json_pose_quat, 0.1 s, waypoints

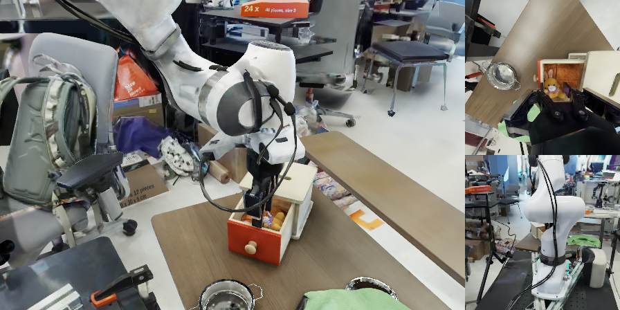R 603 134 104, -1 0 -100, 81 59 -1, 48. Camera 239 -358 601, 44 74 -50, 86 -51 0
{"arm": {"position": [0.603, 0.134, 0.104], "rotation": [0.004, -0.455, -0.891, 0.004], "gripper": 0.048}}

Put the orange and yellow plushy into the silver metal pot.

{"arm": {"position": [0.609, 0.136, 0.107], "rotation": [0.000, -0.449, -0.894, 0.001], "gripper": 0.049}}
